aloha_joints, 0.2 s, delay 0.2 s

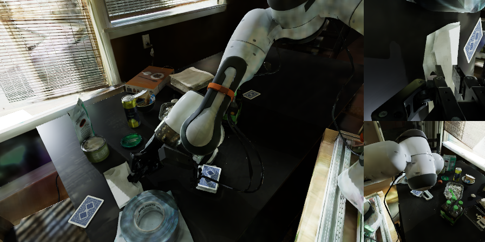R joints -33 72 44 -121 -25 195 30, 574 288 30, 32 67 -67, 24 63 74, 20. Camera 193 488 554, 50 -62 -61, -80 -60 -5
[-0.567, 1.251, 0.763, -2.113, -0.432, 3.411, 0.518, 0.22]

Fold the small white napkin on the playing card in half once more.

[-0.604, 1.196, 0.774, -2.172, -0.428, 3.408, 0.528, 0.25]
